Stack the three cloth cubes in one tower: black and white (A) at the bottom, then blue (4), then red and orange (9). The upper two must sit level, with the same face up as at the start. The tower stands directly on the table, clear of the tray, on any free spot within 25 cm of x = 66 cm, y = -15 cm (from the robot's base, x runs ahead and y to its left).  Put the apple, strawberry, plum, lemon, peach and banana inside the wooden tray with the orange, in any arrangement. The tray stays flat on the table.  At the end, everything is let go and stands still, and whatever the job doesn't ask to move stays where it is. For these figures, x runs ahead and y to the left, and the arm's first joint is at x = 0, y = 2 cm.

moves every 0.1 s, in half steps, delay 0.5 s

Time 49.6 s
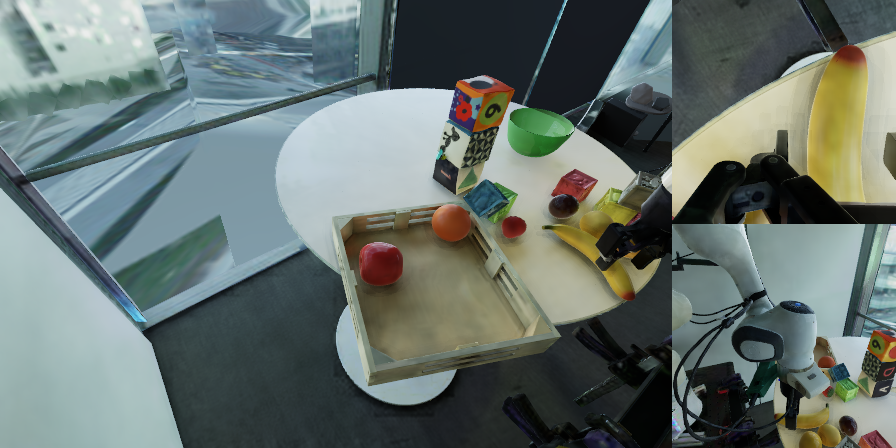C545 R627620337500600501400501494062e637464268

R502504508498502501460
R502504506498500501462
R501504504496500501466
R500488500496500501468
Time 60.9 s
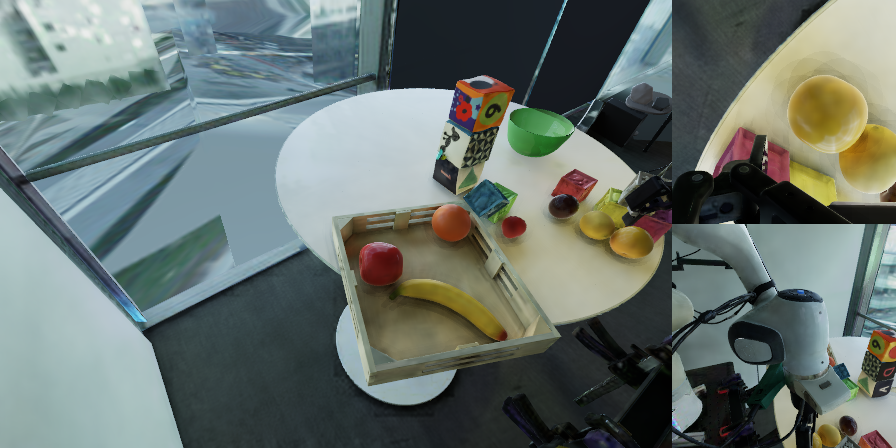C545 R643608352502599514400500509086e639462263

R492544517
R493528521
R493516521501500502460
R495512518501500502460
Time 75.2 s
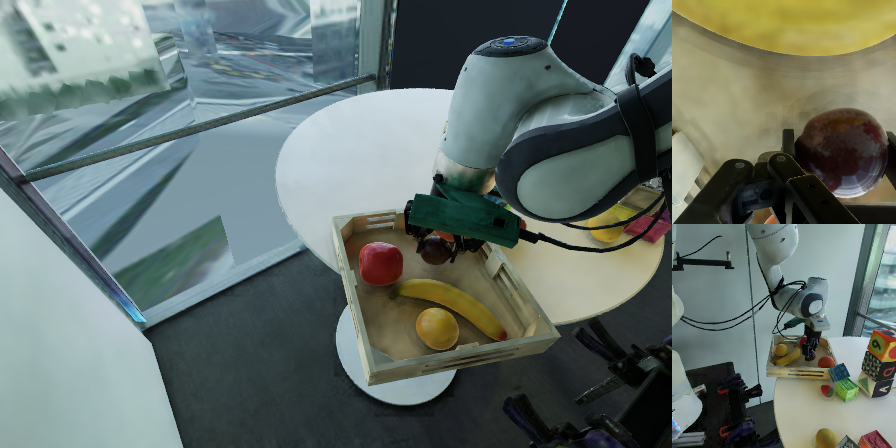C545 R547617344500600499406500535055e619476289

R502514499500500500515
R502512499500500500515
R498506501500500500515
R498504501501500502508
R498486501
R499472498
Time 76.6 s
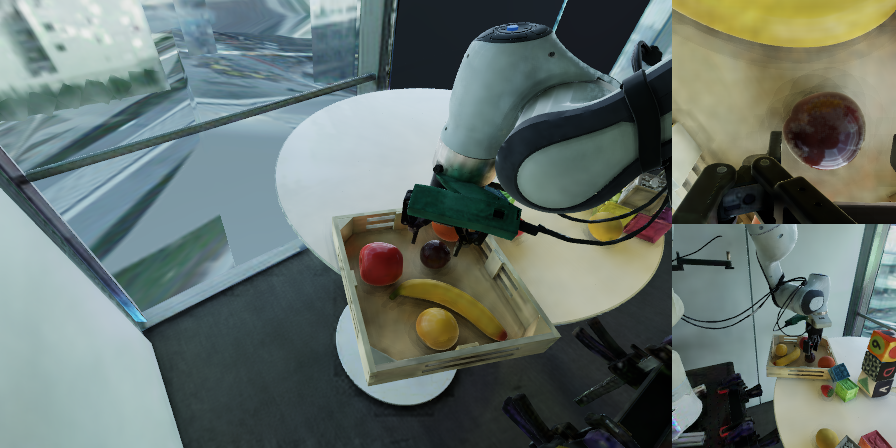C545 R547610347498600500407498538069e621473285

R701484512498534499512
R697494513498534499500
R691506514498534501500
R688514517498534501500
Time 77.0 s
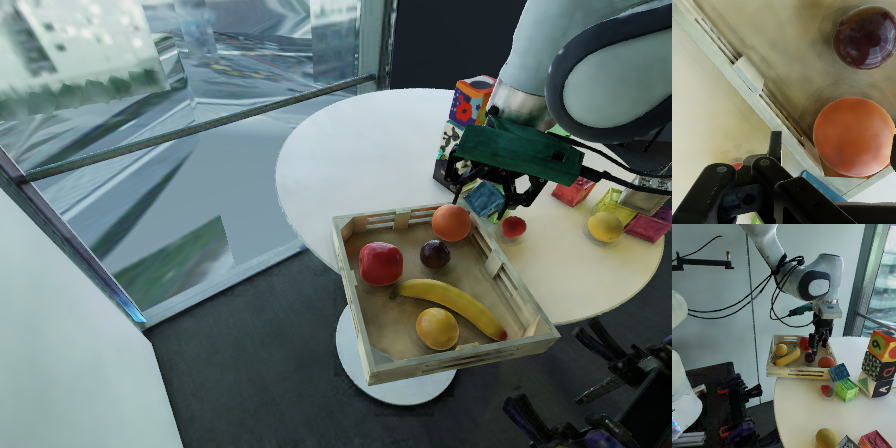C545 R570596354499600501414499551072e627466273

R676528519499532502500
R668538521501530504500
R634556518501524504500
R608570515501518502500
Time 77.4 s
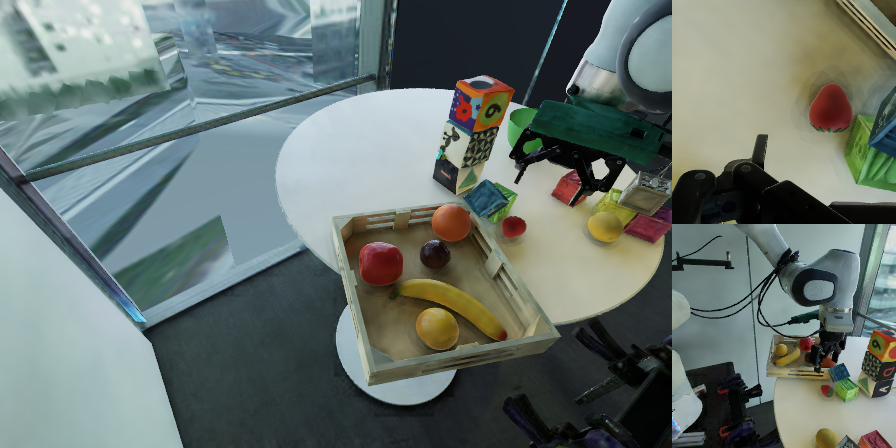C545 R599595360501600500425501566085e632464267

R562572507499510502500
R530566502
R506544500
R500524500
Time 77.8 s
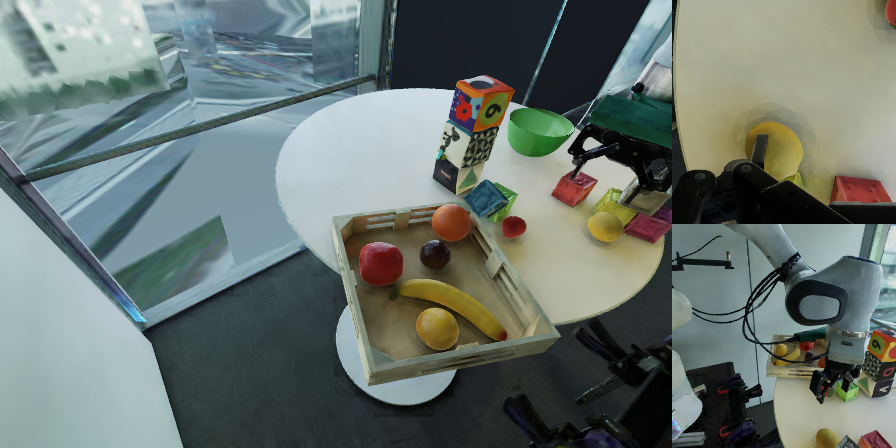C545 R626598365501600500439500579085e637464269

R501508502
hold
hold
hold
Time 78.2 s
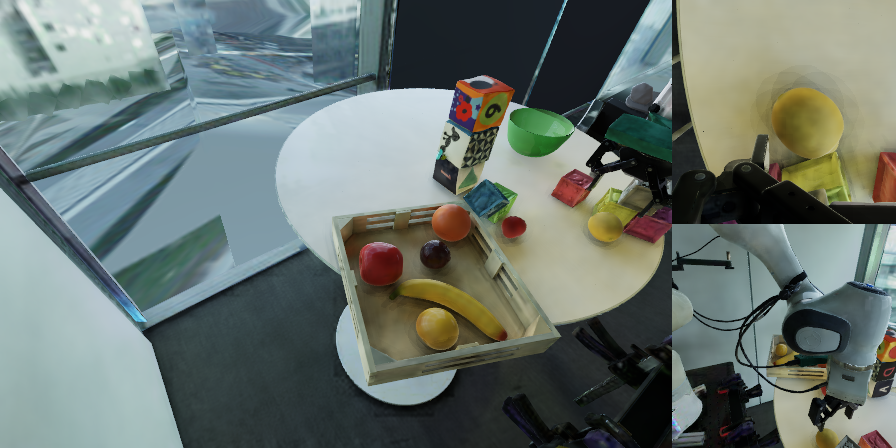C545 R634608365500600499442501581085e640466275

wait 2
R509510495509500489500
R515516494517500479500
R517536487521500471500
R515552481520500469500
R505564482515500481500
R501570487508502492500
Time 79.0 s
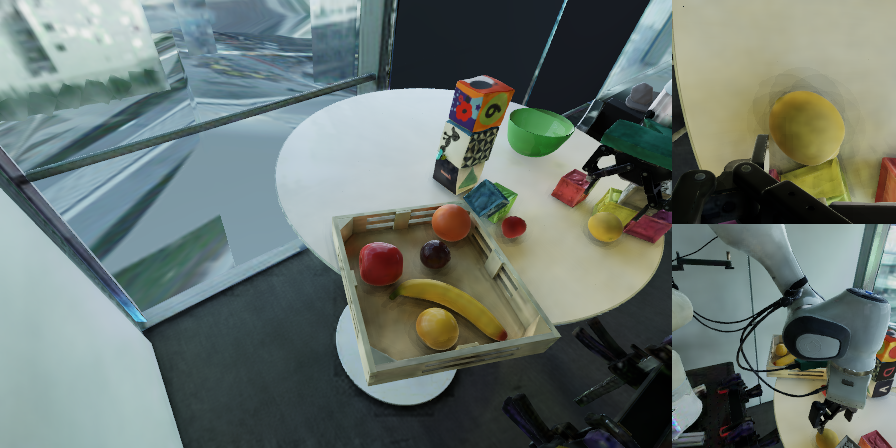C545 R634608366501600501442500581085e641467276

R498560494
R499550498
R501530504
R500516506
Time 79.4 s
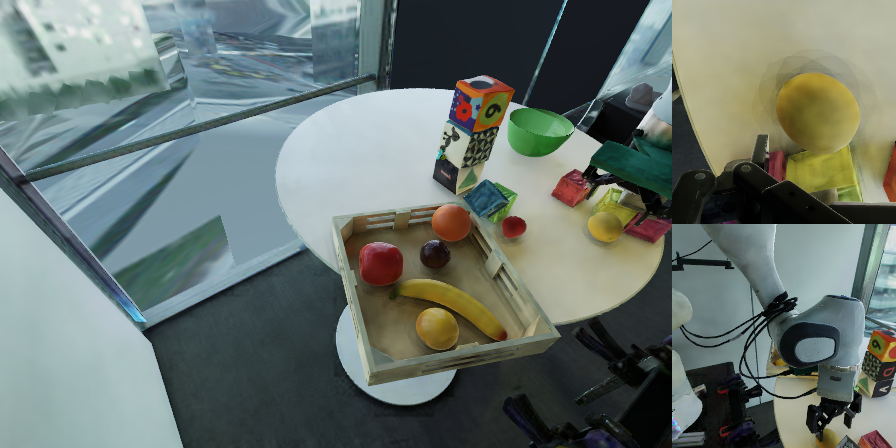C545 R637614366517598512441501581085e641468279

R500504508500500500460
R500500506500498500460
R499498504500498500460
R499498502500498500460
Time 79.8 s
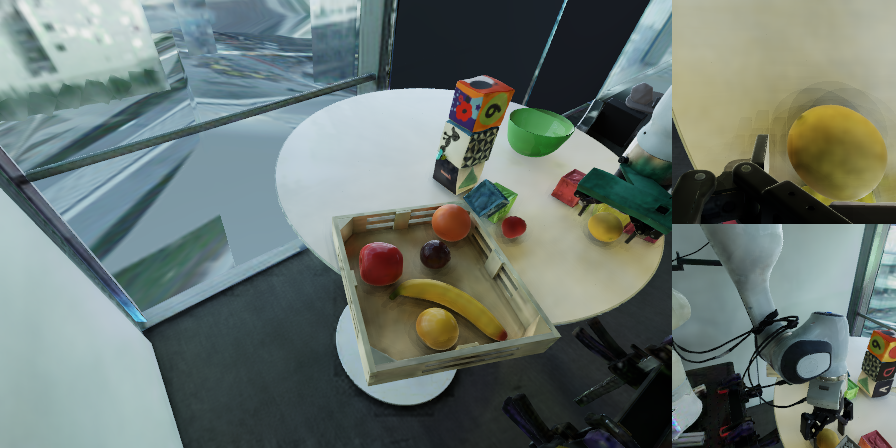C545 R637622364517598512442500582085e641470284

R499498502500498500460
R500500500500500500460
R501480498500500500460
R501462496500500500460
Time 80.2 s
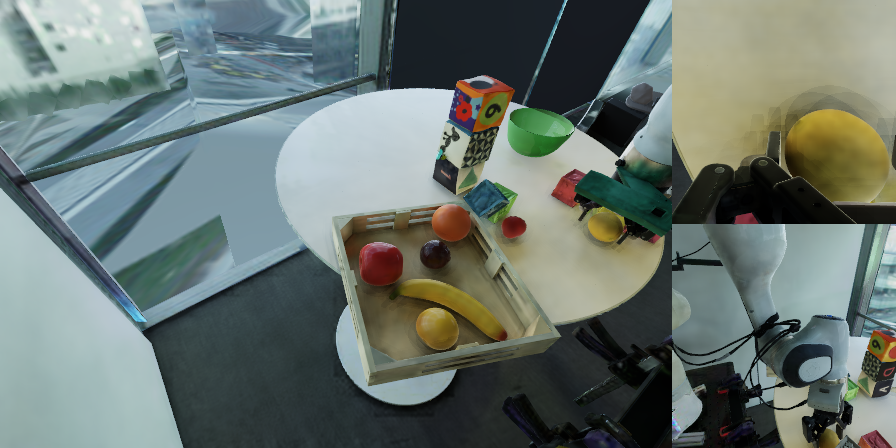C545 R637622365517598512442500582058e641471285

R481424493498494501490
R462388490498488499490
R421370479493476498490
R393364466491466498490
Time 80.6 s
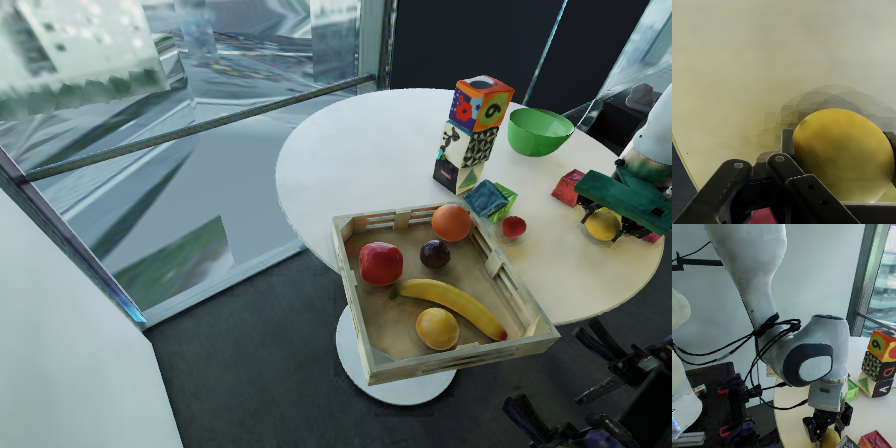C545 R637622365517598513442500582056e640470284

R367380457489458499490
R353398452487454499490
R346420454487452498490
R341434460485450500490
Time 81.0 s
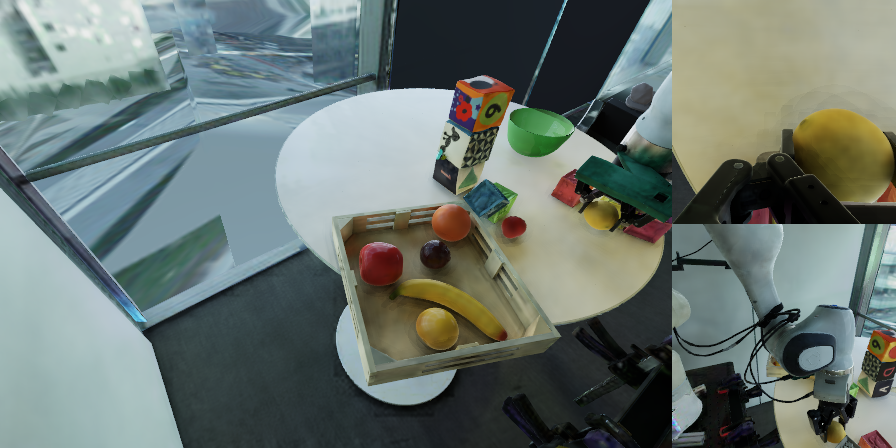C545 R631613368514598514439498579056e638468278

R337448467485450500490
R336456472484450501490
R333470475484450501490
R328482478482448501490
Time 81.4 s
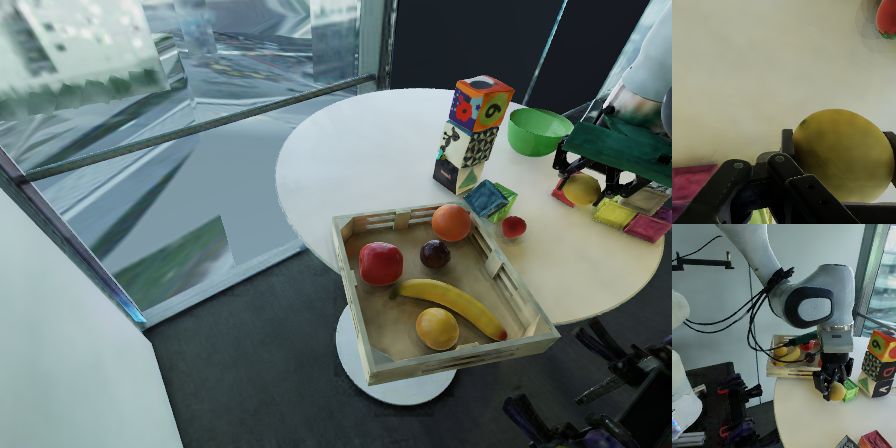C545 R608597364510599513423499564056e633463267

R324502479482448503490
R320516482480448504490
R325540485480450504490
R330556488482450501490
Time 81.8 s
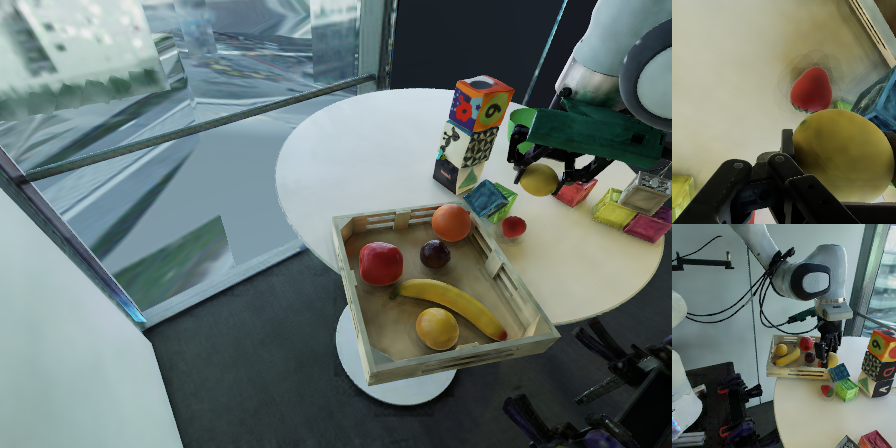C545 R582589360506599512409501542056e628464265

R355580495484456501490
R377596498485462498490
R413606502487472498490
R439606505491480498490
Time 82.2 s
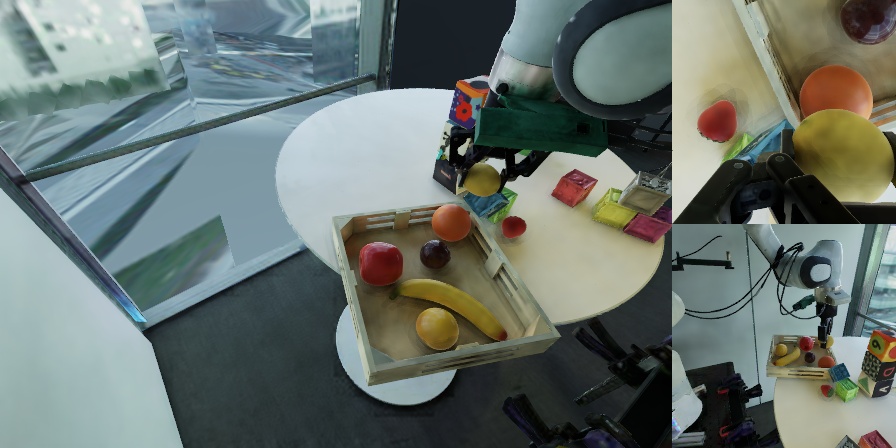C545 R555590357501600508401500516056e623467273

R465594510495488497490
R479580512498494499490
R487556512
R491538511
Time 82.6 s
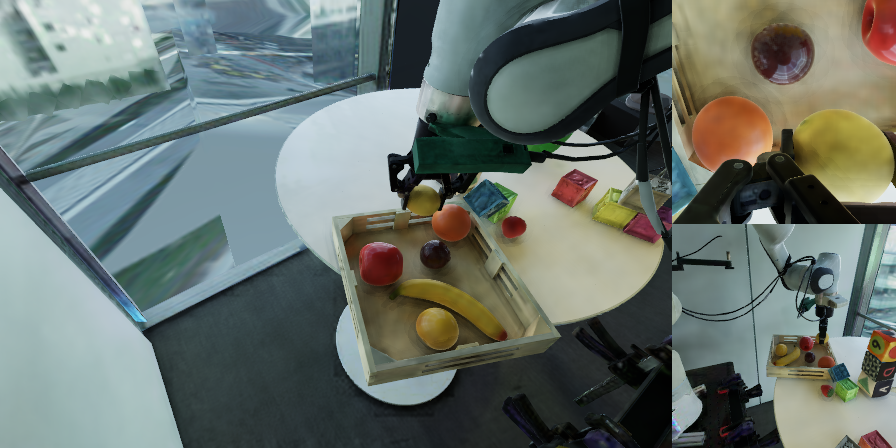C545 R535602354499600502400499497056e617476286

R494518508
R496504507
R495496505
R497494505
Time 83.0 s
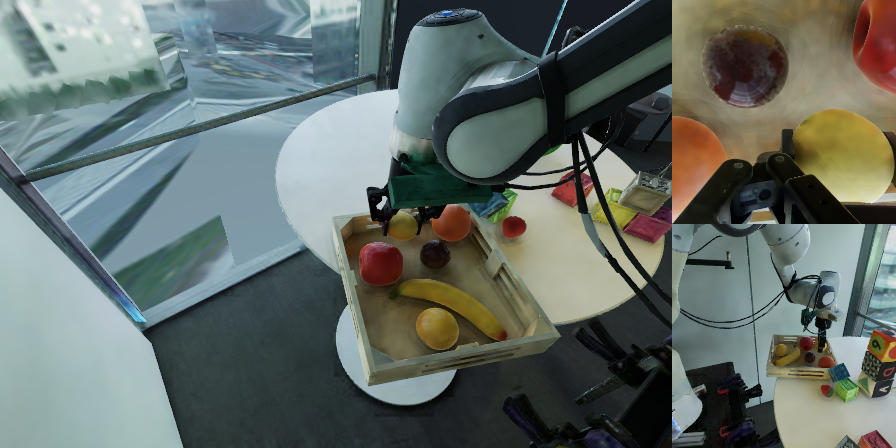C545 R531617354500600499400500491056e612484296

R497494505
R499496504
R499496502
hold
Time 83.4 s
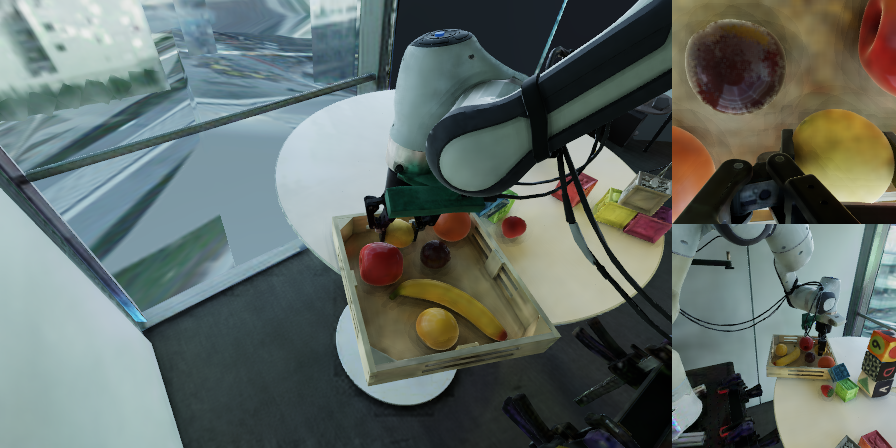C545 R531619355500600499400499491056e611486297

hold
hold
R502506499
R504514499
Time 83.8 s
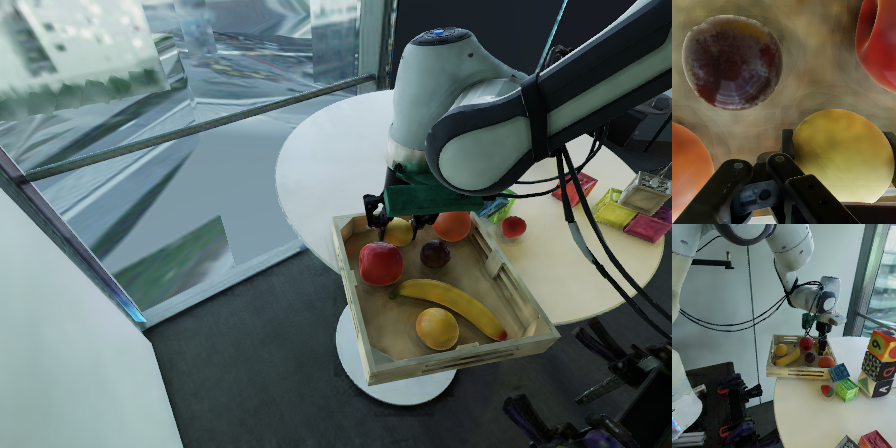C545 R531618355500600499400500491056e611486297

R502512499500498500515
R501510498500498500515
R499506498500500500515
R498504499501500502509
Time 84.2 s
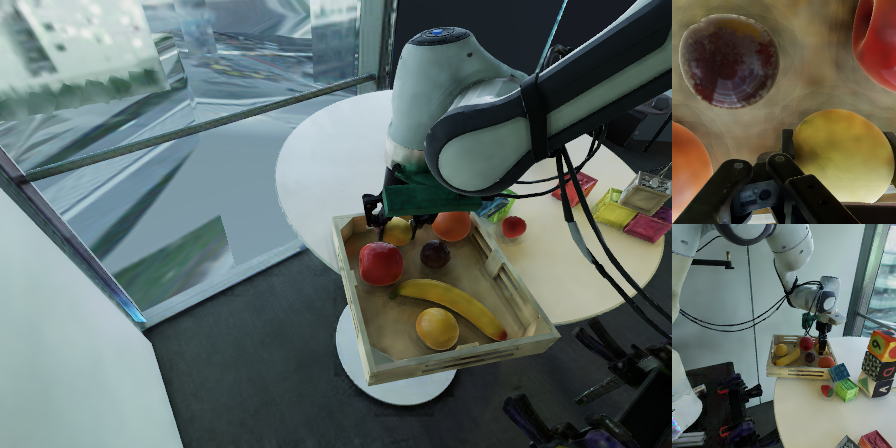C545 R531618355500600500400500492056e611486297

R499490498
R501476498
R506444498
R512414499501496502500
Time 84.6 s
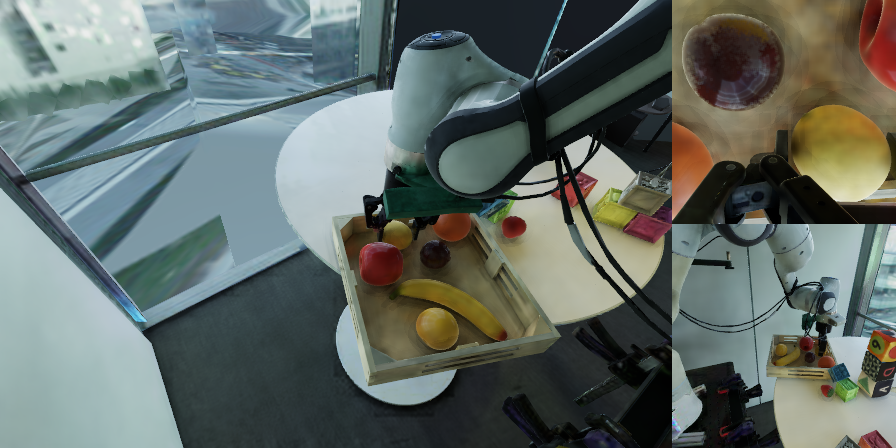C545 R531619355501600500400501491071e611487298

R552386500503486503500
R596370500507476502500
R645382498511466503500
R677400495515462502500
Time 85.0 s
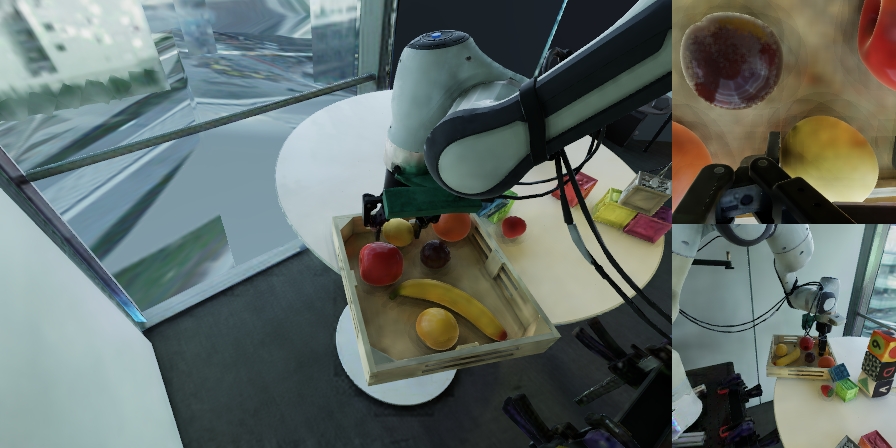C545 R531618356500600501400500492071e611485296

R693430491518456503500
R698452487520454505500
R698480486523452506500
R696496488524452506500
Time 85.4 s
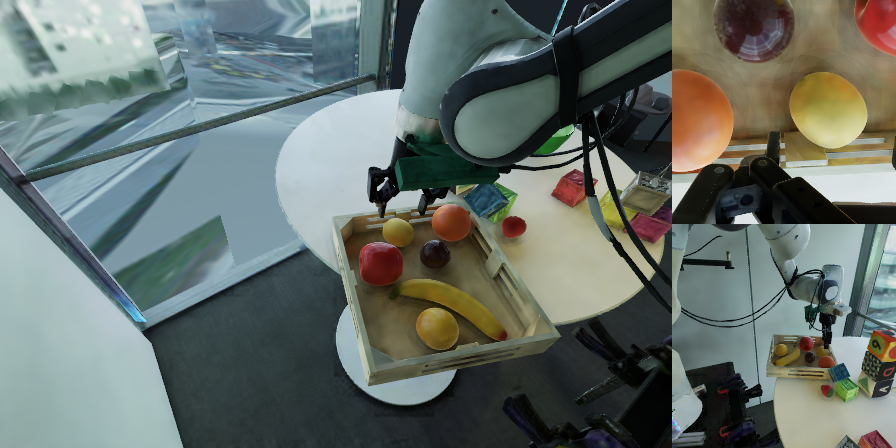C545 R536603361497600505401498483071e617478290

R680530489522456504500
R663554489521460502500
R615576488517472501500
R575588487510482499500
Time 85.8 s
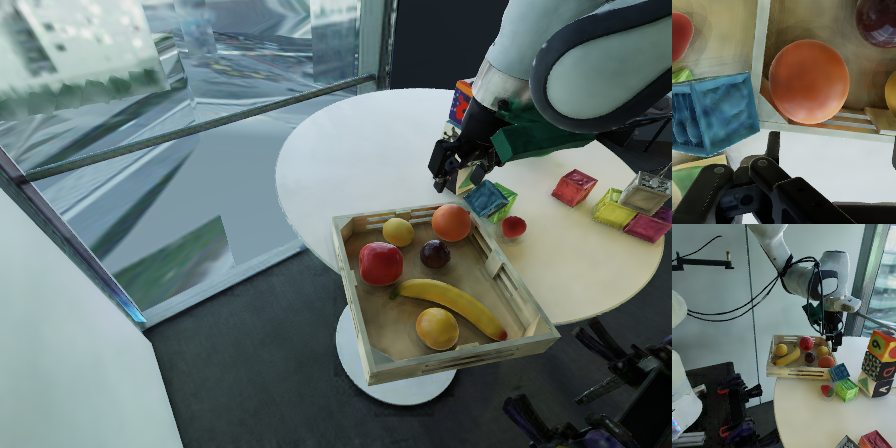C545 R562594365491599513407496463071e627468277

R536578488506488500500
R512566490502492501500
R503542495502494501500
R501524496
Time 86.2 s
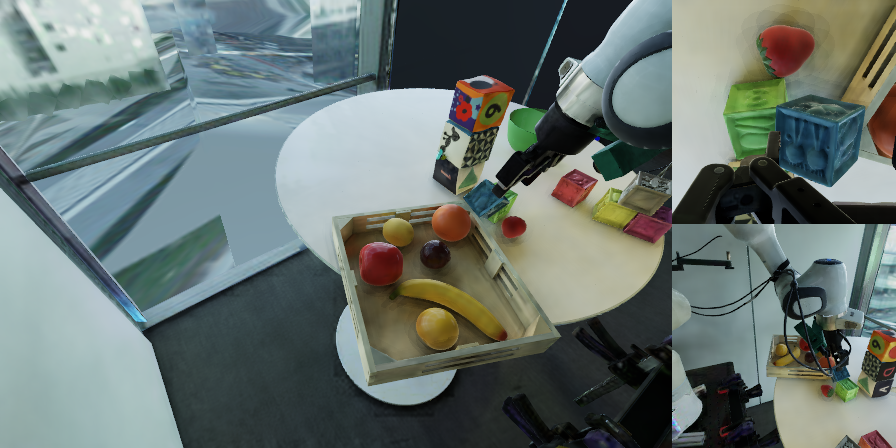C545 R586599366485597520416498445071e632465272

R501510498
hold
hold
hold
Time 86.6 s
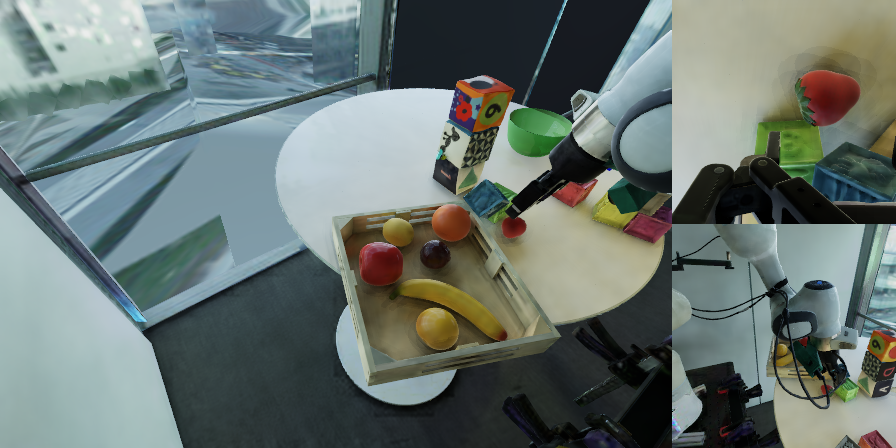C545 R590610364484596521418499442071e634467277

R503502497
R503502497
R503502495
R503502497
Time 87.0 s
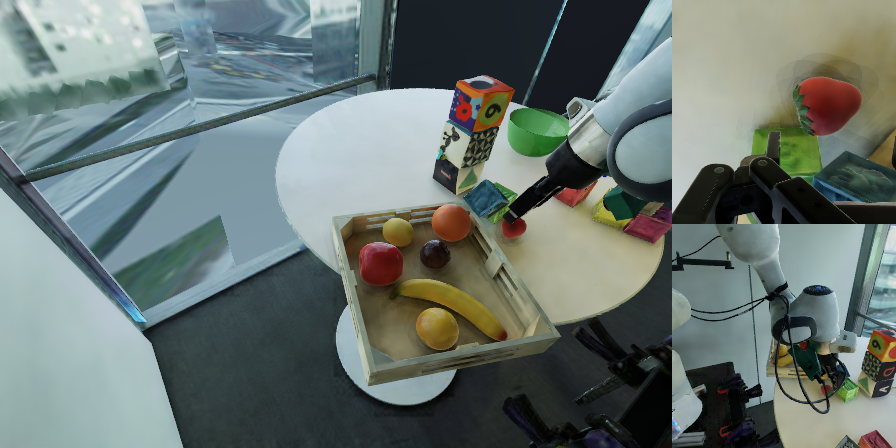C545 R590610364483596522419499442071e634468279

hold
hold
hold
hold
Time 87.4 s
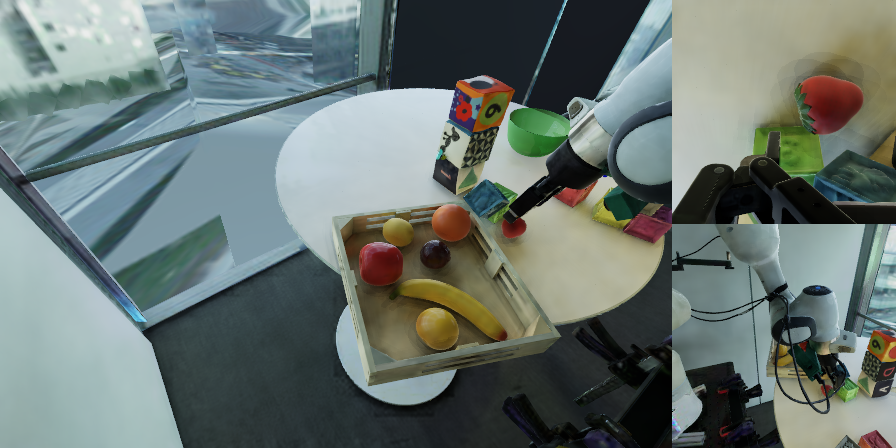C545 R590611364483596522419500442071e634468279

R504514499
R505530496
R503556497
R498576499
R492576500
R490568503
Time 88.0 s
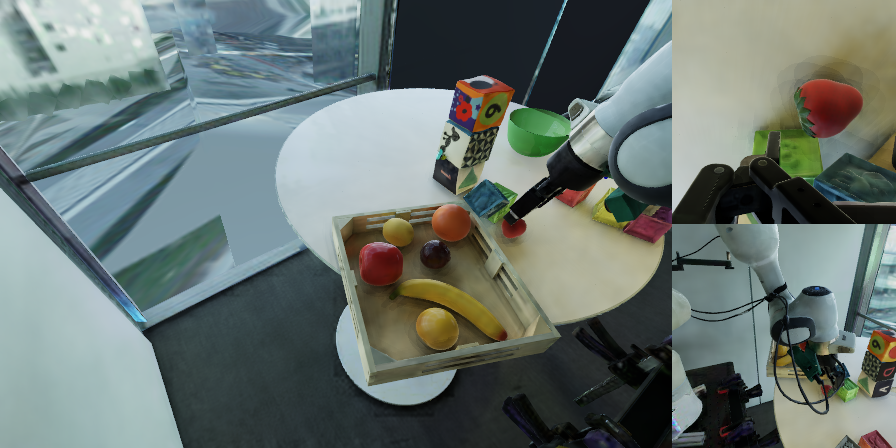C545 R590611364484596522419500441071e634468280

R490544507
R489522513
R490508515499504502460
R491500513498504501460
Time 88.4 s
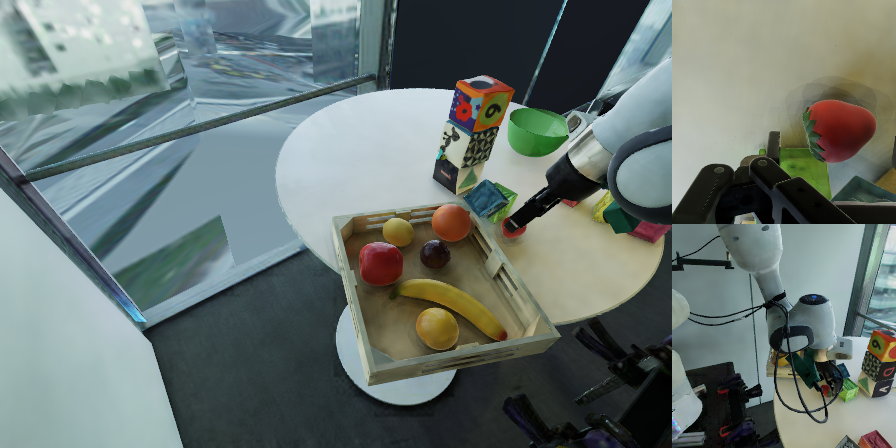C545 R592619363484596523420501440071e633471284

R491498511498504501460
R492500508498504501460
R493500506498504501460
R497502503498502501460
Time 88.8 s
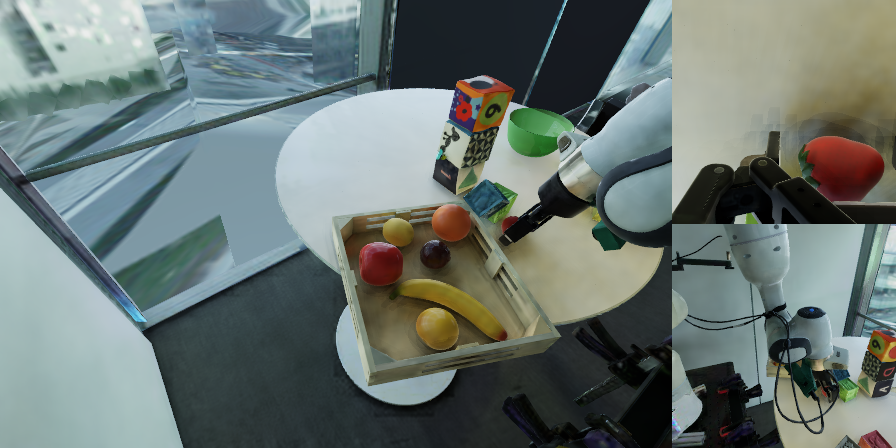C545 R592624362484596522420500440067e632474289

R501486498498502499460
R504470493
R504430491498498499490
R503392489
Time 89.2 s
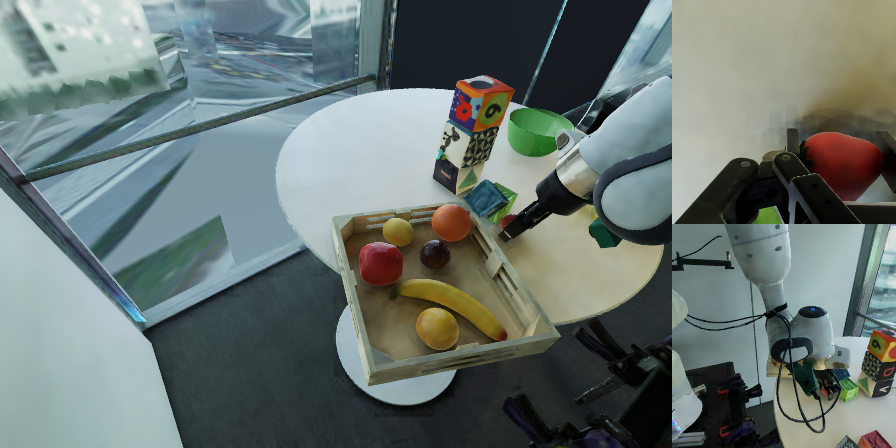C545 R591623364483596523419500441050e631474290

R495354476498484494490
R490334463499468488490
R469354436496444480490
R453382416495426474490
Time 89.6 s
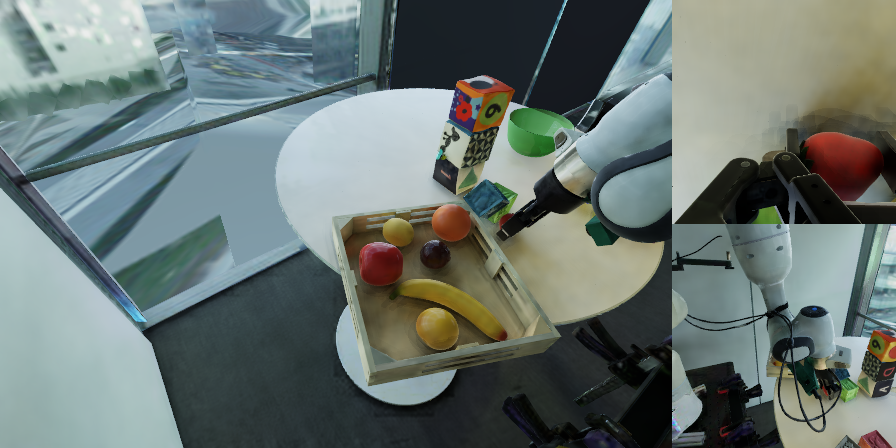C545 R590622364483596522419499441050e632473287

R442432404494414473490
R437472403492410473490
R433514409491408476490
R432540413489408476490
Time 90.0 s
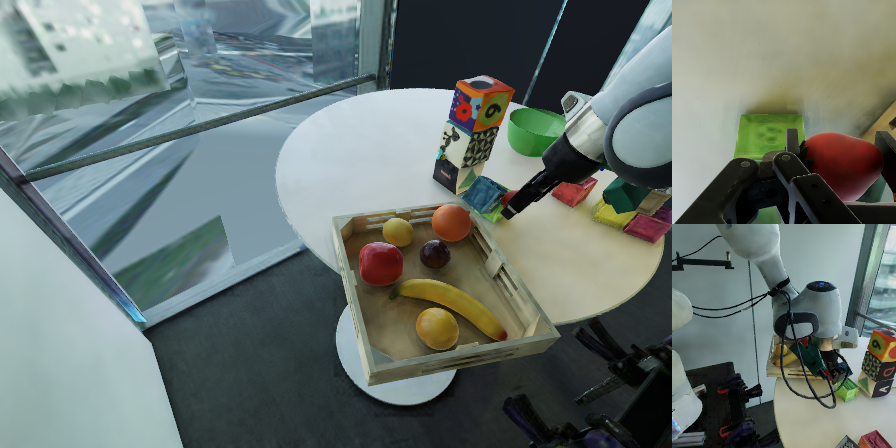C545 R585603363481597518426498432050e633466274

R436566427490416480490
R436584437489424482490
R450594456489444491490
R460598470488462495490
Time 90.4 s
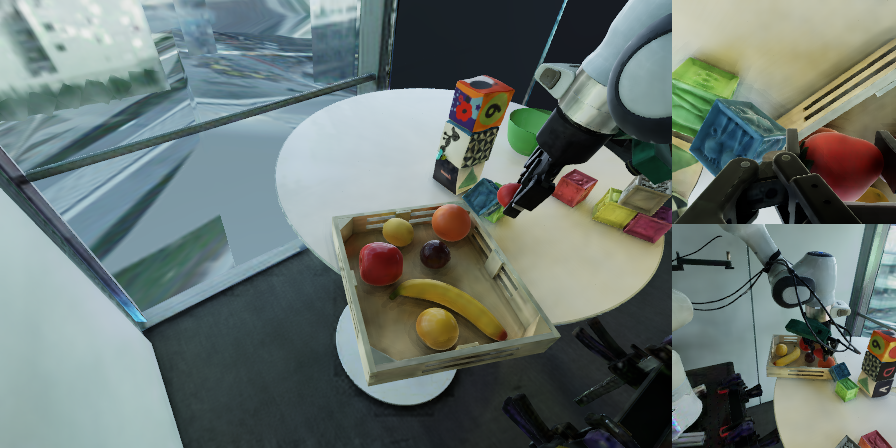C545 R574595349490599508462504408050e628463262

R475588486490480501490
R481578497493490504490
R482558503497496505490
R482542503
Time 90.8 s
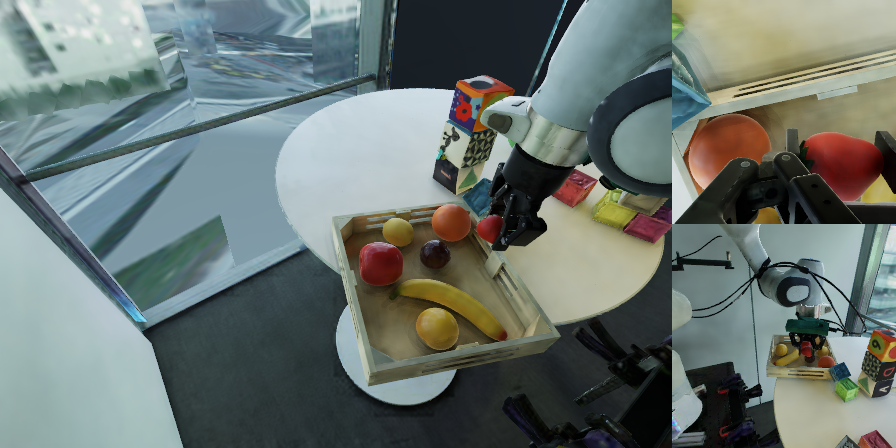C545 R566604338500600504501504400050e627465269

R484522501
R484510501
R486500502
R488498501
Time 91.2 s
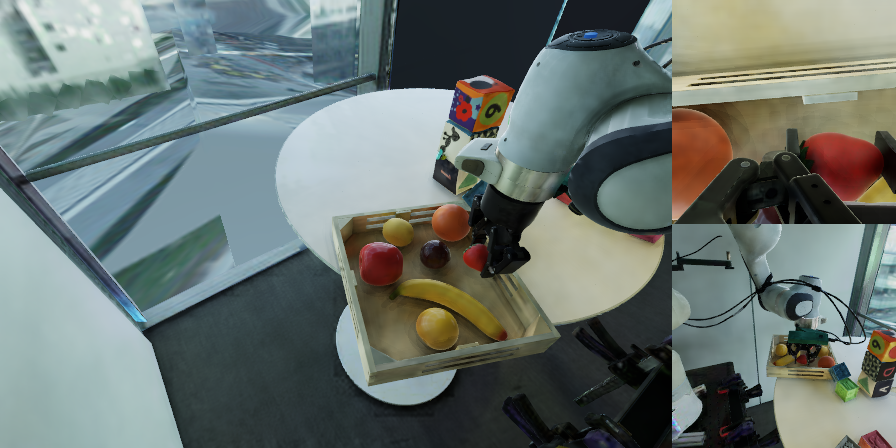C545 R565617336502600499509499400050e628470282

R490498501
R489498499
R493500498
R495500497
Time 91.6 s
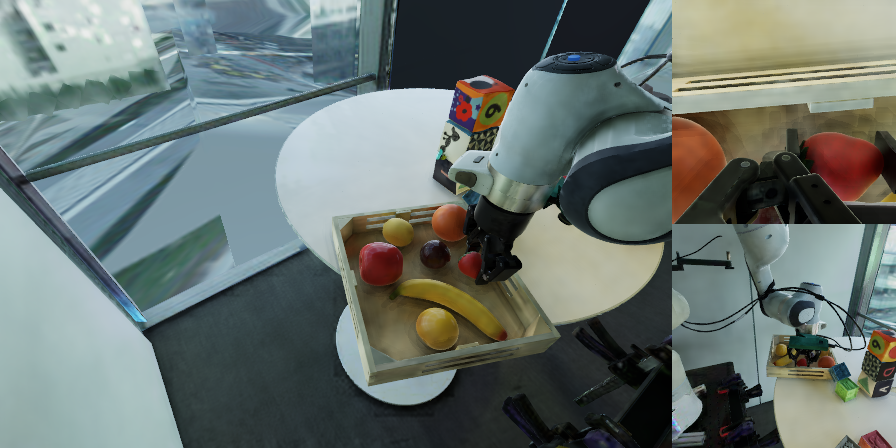C545 R564620337502600499509498400050e628472286

hold
R503502497
R503502497
R503502497
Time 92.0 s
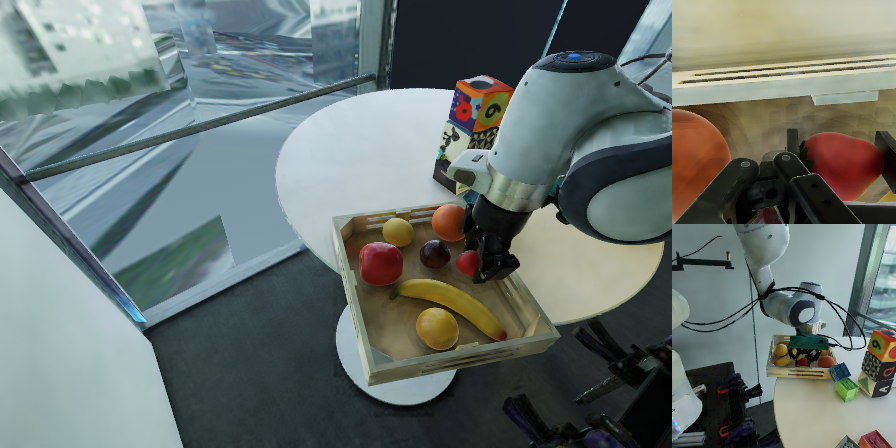C545 R563619337501600500509500400050e628472286

hold
hold
R502506499
R502514499
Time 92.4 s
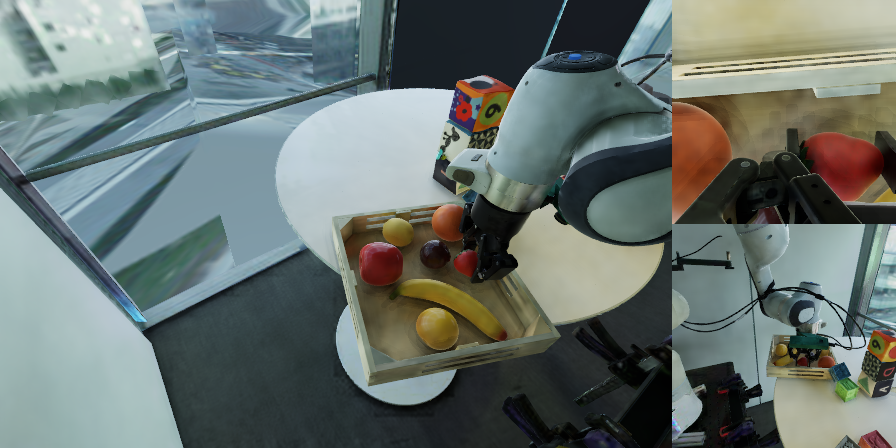C545 R562619337500600500509500400050e628472286

R500512500500500500515
R498510501500500500515
R498504501500500500515
R498500501500500500509
R498486501
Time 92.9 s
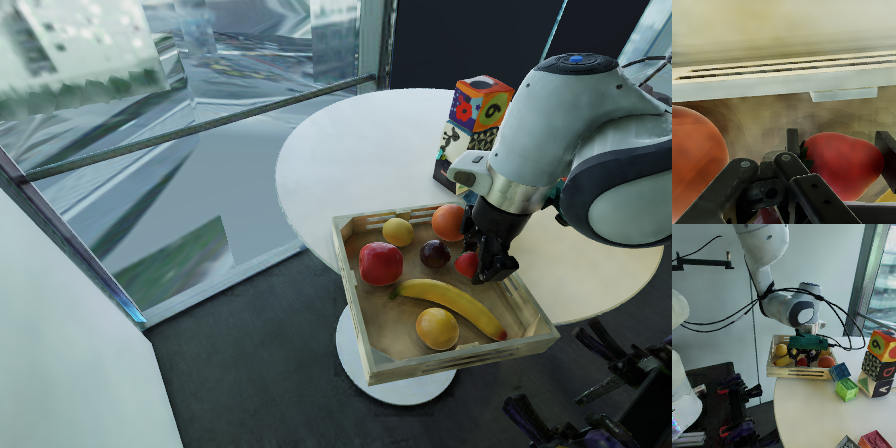C545 R563620337500600500510500400050e628473286

R500474500
R501446498
R503416497
R512374492
